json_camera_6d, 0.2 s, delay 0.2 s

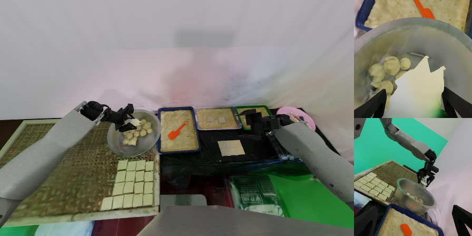R 279 35 533, -98 9 -19, -10 -99 5, 89. L -244 29 669, 54 29 79, 35 78 -52, 66. Base. Head 0 56. Camera 785, 2 -56 -83
{"right": {"position": [0.279, 0.035, 0.533], "rotation": [0.180, -0.069, -0.981, -0.101, -0.994, 0.051], "gripper": 0.089}, "left": {"position": [-0.244, 0.029, 0.669], "rotation": [0.766, -0.557, -0.322, 0.345, 0.778, -0.524], "gripper": 0.066}, "base": [0.000, 0.000, 0.000], "head": [0.000, 0.969]}

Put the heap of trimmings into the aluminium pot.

{"right": {"position": [0.279, 0.035, 0.533], "rotation": [0.180, -0.069, -0.981, -0.101, -0.994, 0.051], "gripper": 0.090}, "left": {"position": [-0.266, 0.072, 0.739], "rotation": [0.781, -0.544, -0.307, 0.342, 0.784, -0.518], "gripper": 0.063}, "base": [0.000, 0.000, 0.000], "head": [0.000, 0.970]}
